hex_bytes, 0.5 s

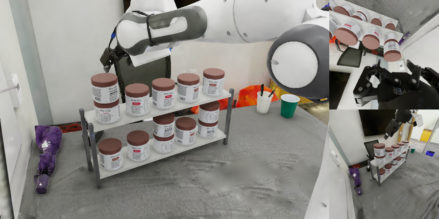R -157 344 926, -41 81 42, -72 0 -70, 88. Camera 843, 0 48 88, 100 0 0

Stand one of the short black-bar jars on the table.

80180B803804800808000
